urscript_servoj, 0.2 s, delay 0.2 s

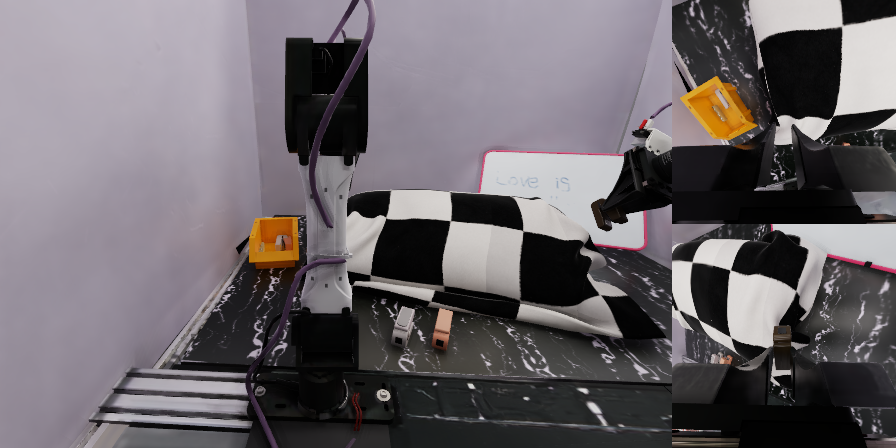R joints -5 70 61 -38 -25 8, 320 -262 202, 66 34 -67, 10 -92 -37, 24. L joints 2 99 99 -58 12 16, 403 299 217, 53 -18 -83, -29 -96 2, 23. Camera -330 279 406, 93 5 -37, 5 -100 1
servoj([-0.0926, 1.2242, 1.0631, -0.6564, -0.4293, 0.1420]) # right
rq_move(183) # right
servoj([0.0411, 1.7215, 1.7306, -1.0191, 0.2130, 0.2815]) # left
rq_move(186) # left

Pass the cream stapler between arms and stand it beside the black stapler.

servoj([-0.1682, 1.3013, 1.1162, -0.8203, -0.3365, -0.0159]) # right
rq_move(255) # right
servoj([0.1561, 1.8695, 1.9017, -1.1205, 0.2096, 0.3351]) # left
rq_move(183) # left
